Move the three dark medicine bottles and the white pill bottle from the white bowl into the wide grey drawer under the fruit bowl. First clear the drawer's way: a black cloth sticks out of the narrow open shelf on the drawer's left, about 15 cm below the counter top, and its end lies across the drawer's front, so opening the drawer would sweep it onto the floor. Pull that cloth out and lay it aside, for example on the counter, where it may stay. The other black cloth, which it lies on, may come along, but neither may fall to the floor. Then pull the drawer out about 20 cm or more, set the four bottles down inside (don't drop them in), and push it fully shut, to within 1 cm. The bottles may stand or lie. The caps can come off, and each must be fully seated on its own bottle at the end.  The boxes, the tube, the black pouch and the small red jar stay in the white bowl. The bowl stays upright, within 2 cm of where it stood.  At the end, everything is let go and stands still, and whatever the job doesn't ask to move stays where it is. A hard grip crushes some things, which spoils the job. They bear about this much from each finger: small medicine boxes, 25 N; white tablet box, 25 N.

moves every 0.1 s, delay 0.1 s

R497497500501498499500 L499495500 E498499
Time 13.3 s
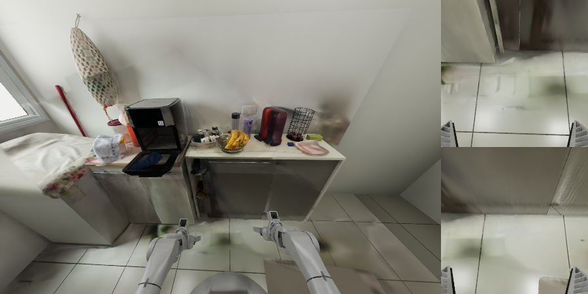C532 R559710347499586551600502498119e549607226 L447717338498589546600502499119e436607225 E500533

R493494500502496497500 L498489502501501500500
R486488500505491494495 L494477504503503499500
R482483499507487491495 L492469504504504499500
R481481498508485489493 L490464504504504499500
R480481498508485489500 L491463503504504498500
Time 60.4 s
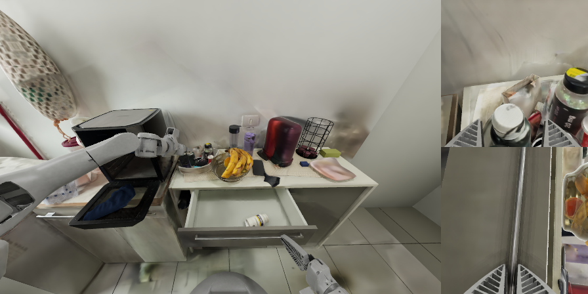C533 R564662315467527591492404525009e566586181 L445609417514559580599500484063e386542280 E500533

L498501501
L498500501
L498500501
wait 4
L499504504
L498509508
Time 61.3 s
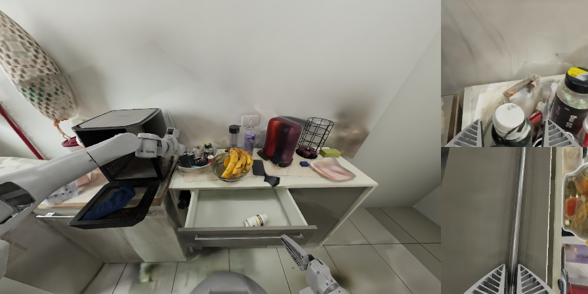C533 R564662315467527591492404525009e566586181 L444610418513559580599500484063e386543280 E500533

L499511509
L499512509
L500507506
L502506507
L503507510
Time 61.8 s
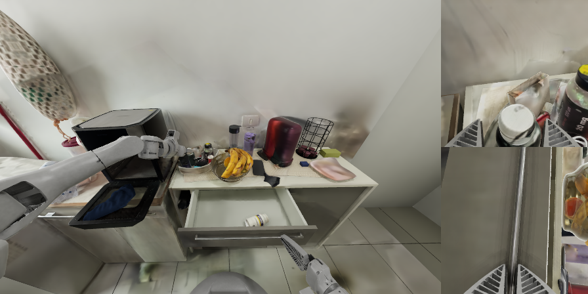C533 R564662315467527591492404525009e566586181 L443614422513559580599500484063e388545283 E500533

L504508511
L504508511
L504507510
L503503505500500499460
L503500501500500499460
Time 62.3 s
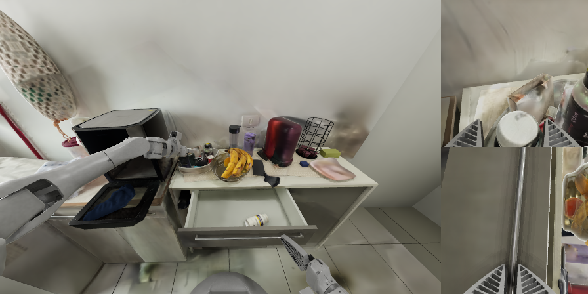C533 R564662315467527591492404525009e566586181 L444618427513559580599500484054e391547286 E500533

L502500500500501500460
L501501500500501500460
L501500500500500500460
L501494500
L502488501
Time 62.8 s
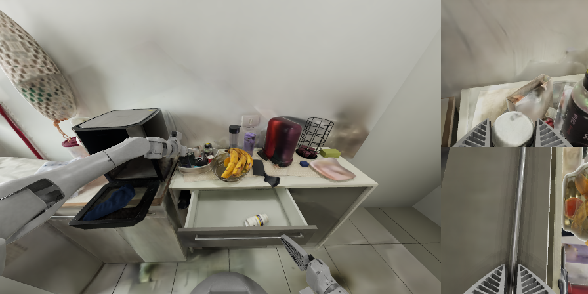C533 R564662315467527591492404525009e566586181 L444618427513558580599500484045e391547287 E500533

L502472501
L502456502
L501444503
L500440501
L502440498
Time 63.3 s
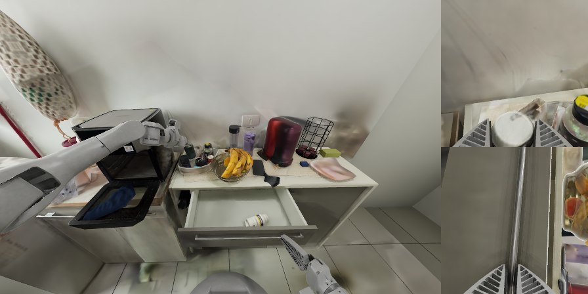C533 R564662315467527591492404525009e566586181 L445601428513559580599500484045e391541288 E500533

L506443495
L509459492
L511473491
L509489493
L504495498
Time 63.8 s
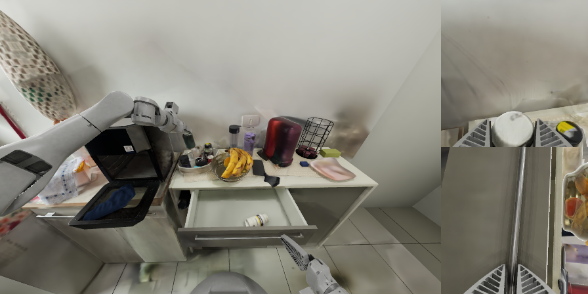C533 R564662315467527591492404525009e566586181 L447581425513559580599500484045e390534288 E500533

L502498499
L502499499
L502499499
L501499499
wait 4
L507500495500502499490e499502498
L523502484500506498490e497507494
L543508466500512498490e494513488
L559513448499517498490e492518482
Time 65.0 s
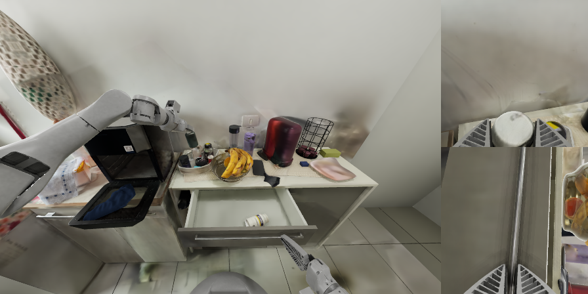C533 R564662315467527591492404525009e566586181 L455578421519557580598498478045e389536286 E500533

L567516431499520498490e490520477
L570518417499523499490e489520472
L567522406499524501490e489518470
L560524401499523502490e490515470
L552526402498522504490e492511472
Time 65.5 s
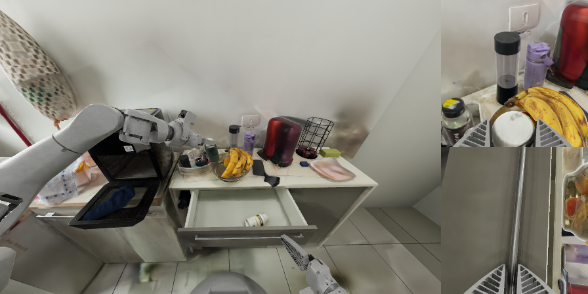C533 R564662315467527591492404525009e566586181 L492581378552554566580498440045e384544273 E500533

L541527410498519504490e494507476
L529521429498514504490e495504480
L516518454498508503490e497502489
L505507482500503501490e499501494
L500504496
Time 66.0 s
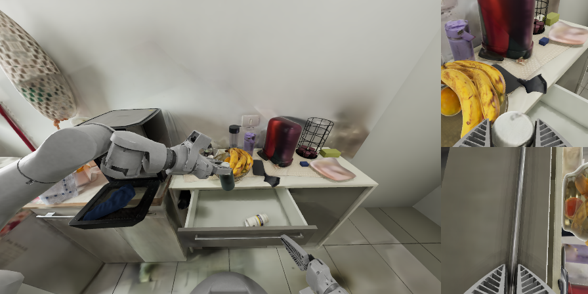C533 R564662315467527591492404525009e566586181 L505588349562558553565500424045e381547264 E500533

hold
L499500502
L499499502
L499499502
hold
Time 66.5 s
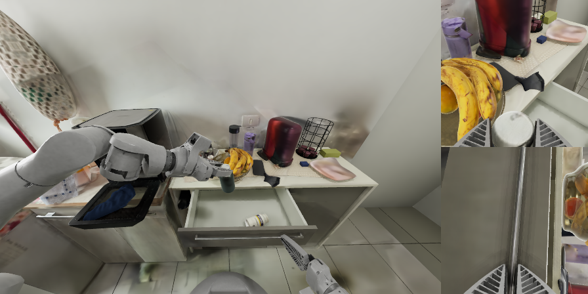C533 R564662315467527591492404525009e566586181 L505589348562558553565499424045e381547264 E500533

L500503503e501500503
L502511509499499499490e502504505
L504524516498497498490e504508508
L505534523498495497490e505512509
L506544522498495497490e507516509
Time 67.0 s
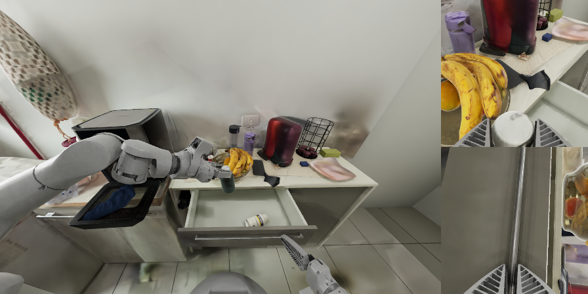C533 R564662315467527591492404525009e566586181 L505596353561558554567498426045e382550265 E500533

L507554518499496498490e508519508
L509562510e509521507
L511565500500500500490e509522505
L512564490500502501490e509522503
L514559482500504501490e509520502
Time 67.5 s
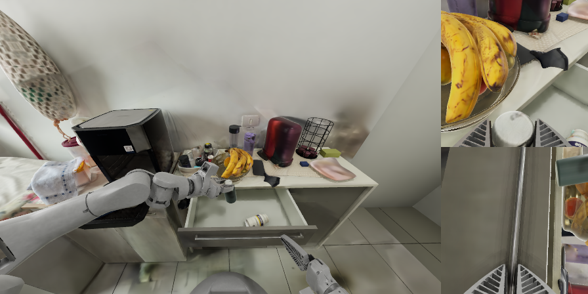C533 R564662315467527591492404525009e566586181 L509627358559558556570497428045e386559269 E500533

L514550478501504501490e508517501
L512536479501504501490e506513500
L508521486500503500490e504508499
L504509494e502503500
L501503497
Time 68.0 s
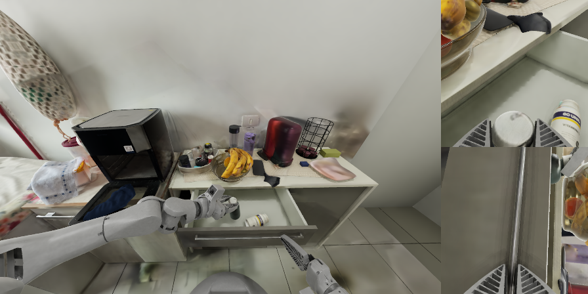C533 R564662315467527591492404525009e566586181 L515646350562559553565499424045e389566269 E500533

hold
hold
hold
L500507500
L500512500
L500514500
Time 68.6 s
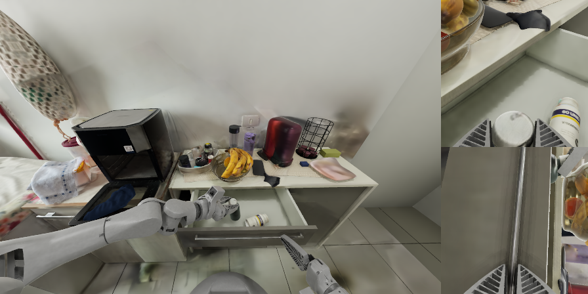C533 R564662315467527591492404525009e566586181 L514648350562559553565500424045e389566269 E500533

L500515498
L501512498
L501512498
L501513499
L500516499
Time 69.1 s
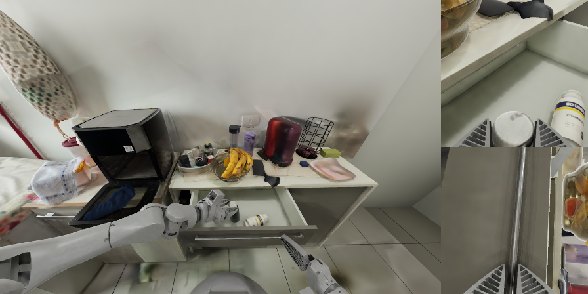C533 R564662315467527591492404525009e566586181 L514654350562559553565500424045e391569269 E500533

L501516499
L501511498
L501505498500500500518
L501502498500500500518
L501501498500500500517
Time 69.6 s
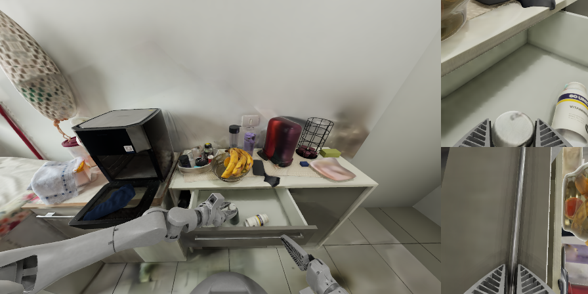C533 R564662315467527591492404525009e566586181 L514659350562558553565500424051e392571269 E500533

L501501498
L501501498
L500501498
L500501499
L500492499
L499482499
L495465501
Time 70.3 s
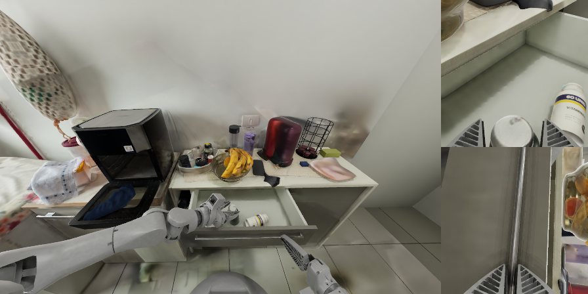C533 R564662315467527591492404525009e566586181 L515657349562558553565500424061e391570269 E500533

L491453503500498501500
L482452510499494502506
L475456516498492502506
L470458521499491502507
L468459523499490502505
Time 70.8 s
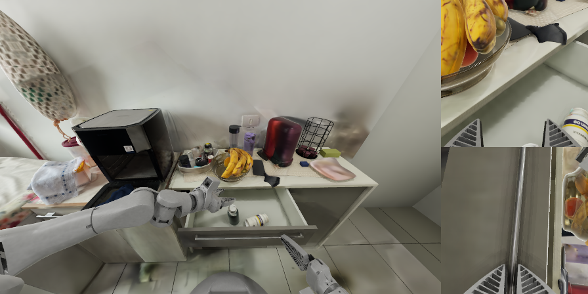C533 R564662315467527591492404525009e566586181 L507635354556560557572499431066e386558269 E500533

L467459523498490502508
L468458523498490502506
L468458524499490502508
L469457524499490502506e497485499
L476467518499492501505e499494500
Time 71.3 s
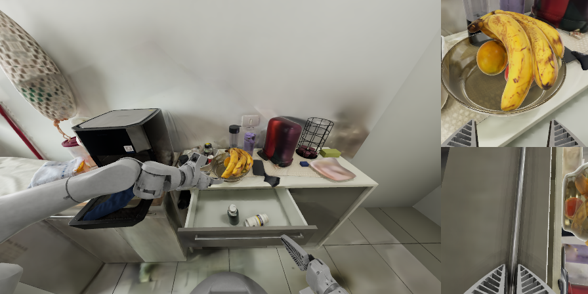C533 R564662315467527591492404525009e566586181 L491615366543564564584499446077e382546269 E500533

L485480510499495501500
L493491503
L498495502
hold
hold
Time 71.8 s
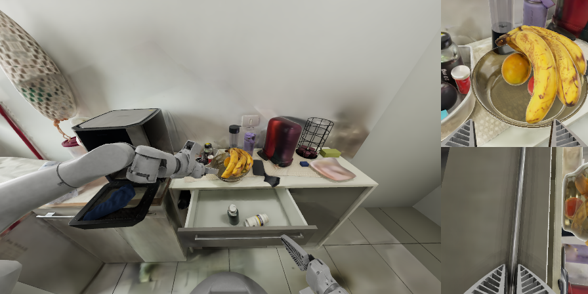C533 R564662315467527591492404525009e566586181 L485607371537565567587500451080e382544269 E500533

L495498507499499500500e501501501
L479498525500495500500e502505503
L460498546501491501500e503509505
L442503557500487502500e505513508
L431506558498485502500e507516510
L428511551496484501500e508516510
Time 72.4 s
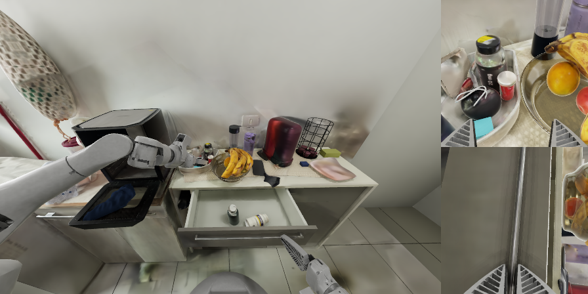C533 R564662315467527591492404525009e566586181 L465608390526566571594502465080e384548271 E500533

L434517538495486500500e508515509
L448517525495489499500e506512507
L469513512496493499500e504508504
L488505505e502503502
L497499502
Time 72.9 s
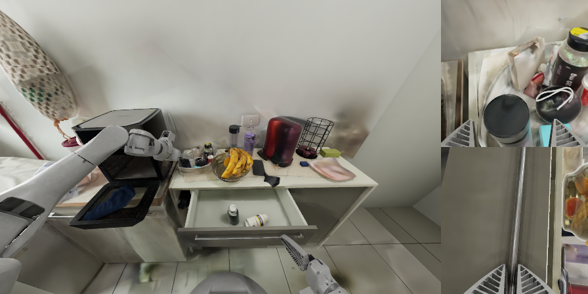C533 R564662315467527591492404525009e566586181 L440615404512571570599500483080e387554275 E500533

L499498501
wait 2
L498504504
L497509507
L499512507
L499510507
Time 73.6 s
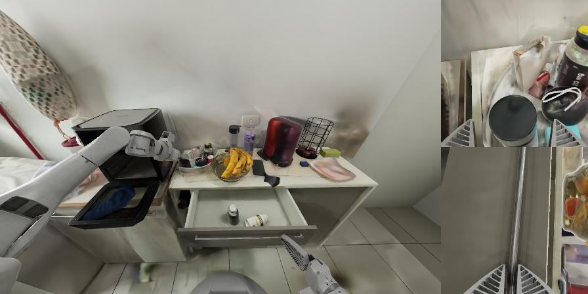C533 R564662315467527591492404525009e566586181 L438617406511571570599500484080e387554276 E500533

L501509509
L503509510
L504508511
L503508511
L503507510
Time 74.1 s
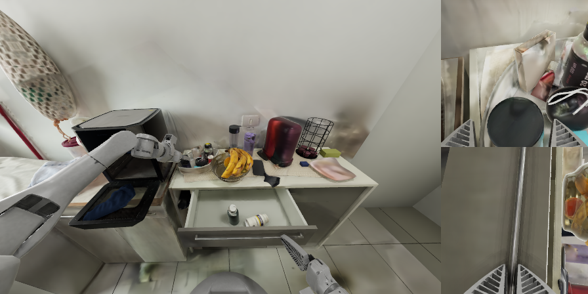C533 R564662315467527591492404525009e566586181 L438623411511571569599500484080e389556279 E500533

L502503506501500500460
L502500502501500500460
L502500500501501500460
L501500500500501499460
L500500500500500499460
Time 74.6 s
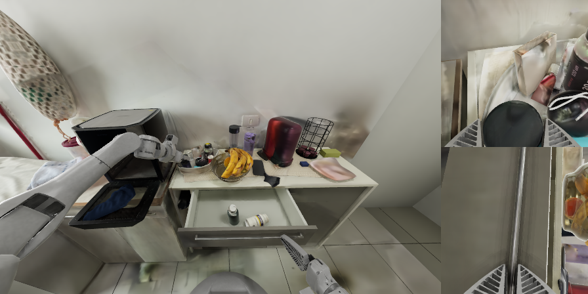C533 R564662315467527591492404525009e566586181 L439624413512570570599500483064e390557280 E500533

L500494500
L501487500
L502472500
L501459500
L501447500
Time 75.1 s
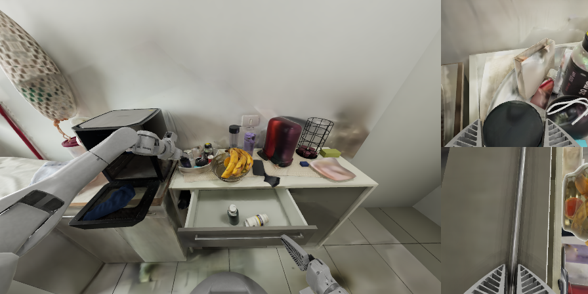C533 R564662315467527591492404525009e566586181 L439618413511571570599500484064e390554281 E500533

L501443499
L505446489501505500490e490466497
L509452478501510500490e484461487
L506456467501512501490
L508463459501514500490
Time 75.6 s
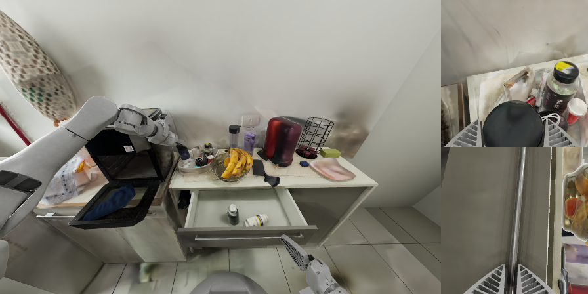C533 R564662315467527591492404525009e566586181 L442593406518570569597500475064e386542279 E500533

L507476465500512500490
L503489474499508501490e492477479
L502495487499504501490e495483488
L498494497
L502496499
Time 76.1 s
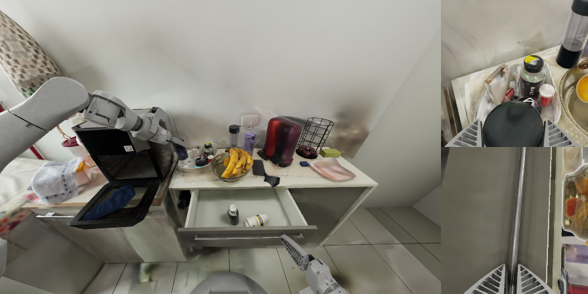C533 R564662315467527591492404525009e566586181 L444584394527571565592501461064e381532270 E500533

L503498499
L503498499
L503499498
L502500498
hold
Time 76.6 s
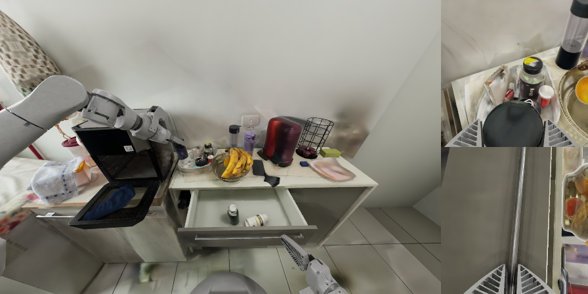C533 R564662315467527591492404525009e566586181 L444584393527571565592501461064e381532270 E500533

hold
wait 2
L508508497500502500490e500503498
L530529487500509501490e500510498
L554551471500517502490e500519497
L575565451499523501490e501525495
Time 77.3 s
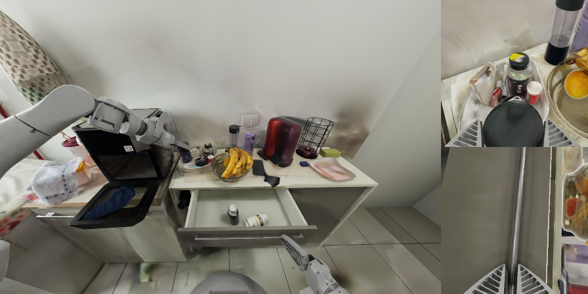C533 R564662315467527591492404525009e566586181 L453591390533570563588501453063e381534269 E500533

L583563436499526500490e501527494
L574551433499524499490e501523493
L549531451499516498490e501515494
L520513478499507499490e500507497
L503502497
